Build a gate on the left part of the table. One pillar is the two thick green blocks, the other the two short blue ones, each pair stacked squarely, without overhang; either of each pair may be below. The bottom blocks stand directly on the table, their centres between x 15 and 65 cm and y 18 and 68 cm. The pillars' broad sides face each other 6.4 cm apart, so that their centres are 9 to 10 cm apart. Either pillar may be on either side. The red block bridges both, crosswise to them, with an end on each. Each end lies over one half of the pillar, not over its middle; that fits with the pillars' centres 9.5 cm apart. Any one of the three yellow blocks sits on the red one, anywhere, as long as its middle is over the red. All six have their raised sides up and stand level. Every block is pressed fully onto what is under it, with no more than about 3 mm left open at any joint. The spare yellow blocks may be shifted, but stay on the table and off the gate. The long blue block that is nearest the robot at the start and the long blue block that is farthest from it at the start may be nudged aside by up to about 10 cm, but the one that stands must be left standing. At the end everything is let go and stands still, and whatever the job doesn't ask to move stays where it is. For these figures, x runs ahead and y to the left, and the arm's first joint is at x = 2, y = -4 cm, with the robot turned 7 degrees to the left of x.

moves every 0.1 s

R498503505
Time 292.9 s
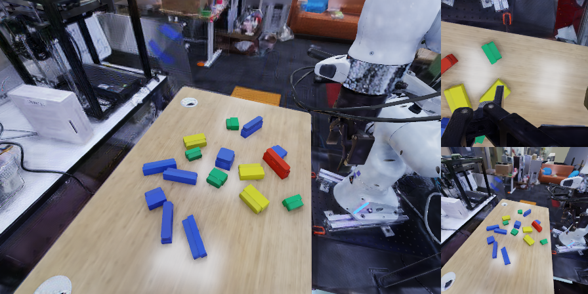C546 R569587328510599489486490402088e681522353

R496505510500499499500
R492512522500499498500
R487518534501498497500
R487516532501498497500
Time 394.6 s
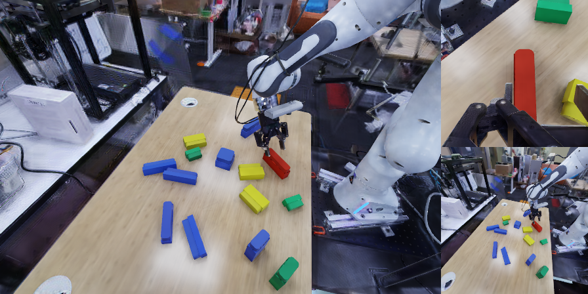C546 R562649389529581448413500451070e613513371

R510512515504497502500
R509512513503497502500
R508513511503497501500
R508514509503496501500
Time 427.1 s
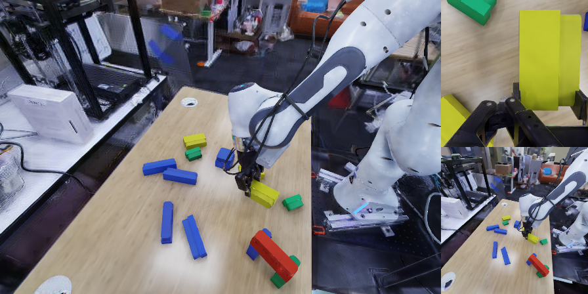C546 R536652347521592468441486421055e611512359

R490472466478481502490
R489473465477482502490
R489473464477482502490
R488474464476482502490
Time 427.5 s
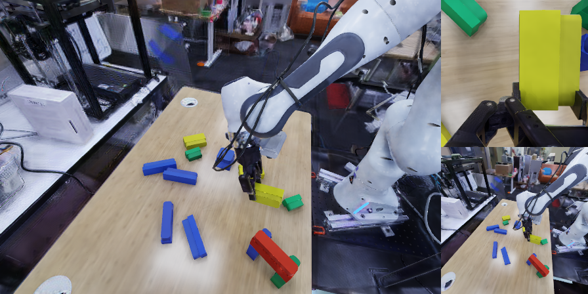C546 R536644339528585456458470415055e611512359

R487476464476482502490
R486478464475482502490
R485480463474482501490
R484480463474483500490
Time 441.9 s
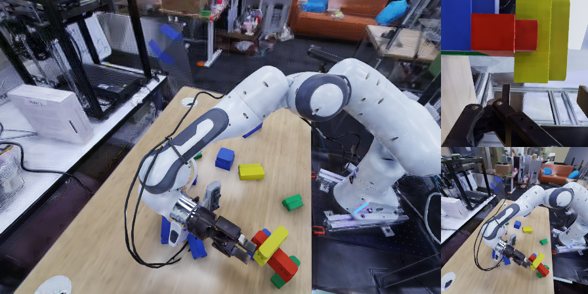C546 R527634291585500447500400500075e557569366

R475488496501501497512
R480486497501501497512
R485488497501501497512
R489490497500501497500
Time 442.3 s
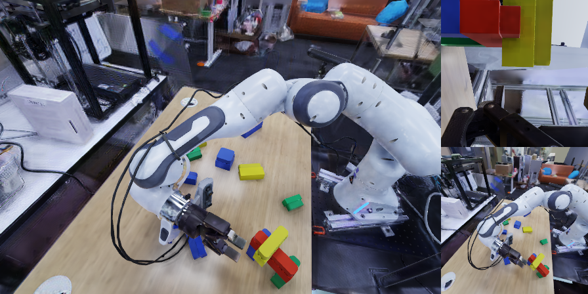C546 R522631290585501447500400499087e557572364

R492493497500501496500
R494494497500501496500
R495497497500501496500
R496498497500501496500
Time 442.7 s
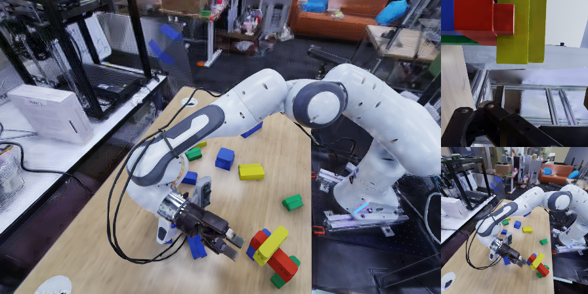C546 R521629290585501448500400499087e556572364

R496498497500502496500
R496498497500502496500
R496498497500502497500
R497499498500501497500
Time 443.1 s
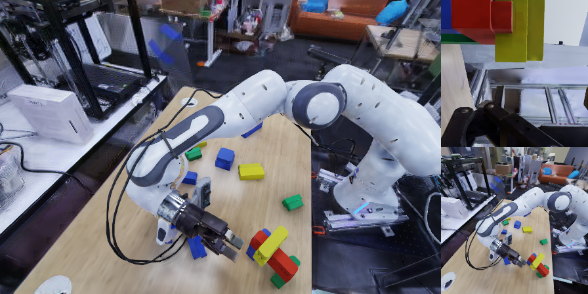C546 R520629290585500447499400499087e556573364

R497499499
R498499501
R499499502
R500499502
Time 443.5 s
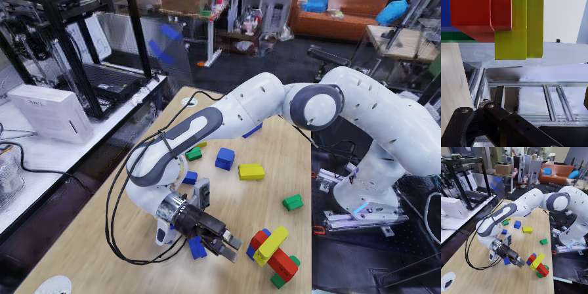C546 R520629290585498447497400499087e556575364

hold
hold
hold
hold
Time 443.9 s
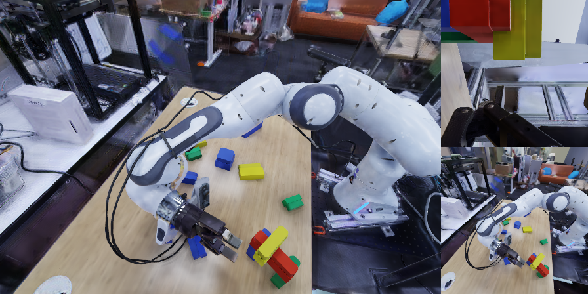C546 R520629290584497447497400500087e556575364

hold
hold
hold
hold
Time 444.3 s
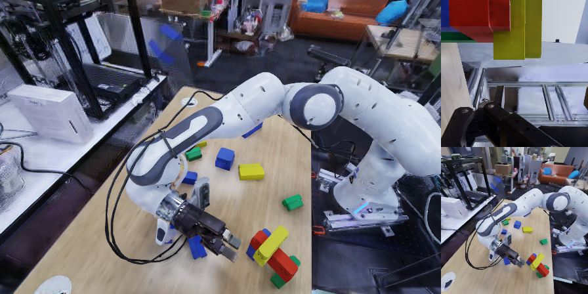C546 R520629290584497447497400500087e556575364

hold
hold
hold
hold
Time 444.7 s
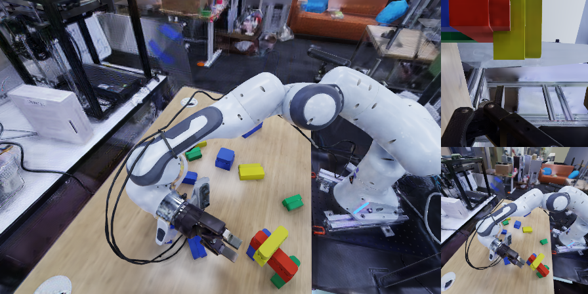C546 R520629290585497447497400500087e556575364

done
